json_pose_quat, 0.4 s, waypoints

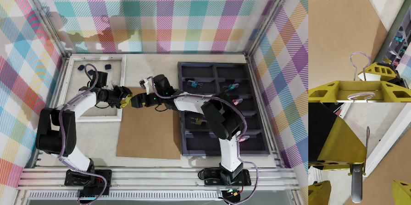R 333 107 117, 12 87 -47, 55 -45 -70, 66. L 352 141 118, 30 -67 -68, 43 -54 72, 41. Camera -167 10 960, 51 0 -86, 0 -100 -1
{"right": {"position": [0.333, 0.107, 0.117], "rotation": [0.474, -0.829, -0.219, -0.197], "gripper": 0.066}, "left": {"position": [0.352, 0.141, 0.118], "rotation": [0.398, 0.875, 0.272, 0.051], "gripper": 0.041}}

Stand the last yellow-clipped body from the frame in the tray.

{"right": {"position": [0.333, 0.107, 0.116], "rotation": [0.473, -0.830, -0.219, -0.197], "gripper": 0.001}, "left": {"position": [0.353, 0.142, 0.117], "rotation": [0.399, 0.874, 0.272, 0.050], "gripper": 0.029}}
